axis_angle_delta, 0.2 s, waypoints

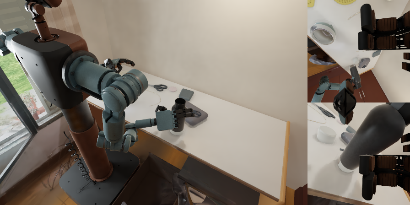R 347 -441 163, 73 14 -66, -19 98 0, 142, tips -77 -43 124, -123 -200 96, -100 -216 88, -14 -81 60, 5 -92 52. L 444 44 244, -26 -74 -62, 96 -16 -22, 142, tips -79 48 120, -116 206 91, -91 220 85, -12 82 61, 8 92 52. Camera -352 -734 928, 63 40 -67, 54 -84 0

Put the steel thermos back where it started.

right position: -0.7 -0.1 0.7; gripper: 14.5; thumb: 0.0 0.0 0.0; index: 0.0 0.0 0.0; middle: 0.0 0.0 0.0; ring: 0.0 0.0 0.0; little: 0.0 0.0 0.0
left position: 0.2 0.1 0.1; rotation: -0.86 0.51 -0.01 0.2; gripper: 14.5; thumb: 0.0 0.0 0.0; index: 0.0 0.0 0.0; ring: 0.0 0.0 0.1; little: 0.0 0.0 0.0
